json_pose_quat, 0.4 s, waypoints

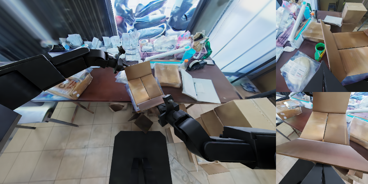R 367 -74 219, 71 43 -56, 52 -85 0, 0. L 607 86 245, 19 -80 -57, -97 -23 -1, 0. Base. Camera 219 23 615, 50 1 -87, 1 -100 0
{"right": {"position": [0.367, -0.074, 0.219], "rotation": [0.125, -0.850, -0.239, -0.453], "gripper": 0.000}, "left": {"position": [0.607, 0.086, 0.245], "rotation": [0.284, 0.694, -0.552, 0.364], "gripper": 0.000}, "base": [0.000, 0.000, 0.000]}

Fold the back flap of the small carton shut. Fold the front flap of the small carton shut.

{"right": {"position": [0.379, -0.070, 0.233], "rotation": [0.119, -0.860, -0.237, -0.437]}, "left": {"position": [0.554, 0.062, 0.250], "rotation": [0.228, 0.722, -0.584, 0.293]}}
